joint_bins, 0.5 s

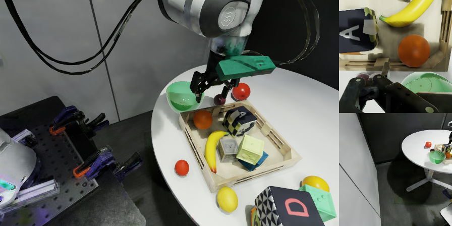R joints -40 26 21 -120 -15 144 -72, 550 -192 144, 0 0 -100, -89 46 0, 88. Camera 152 -399 500, 50 49 -71, 73 -68 5

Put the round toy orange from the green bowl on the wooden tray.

128 128 128 128 128 128 128 254
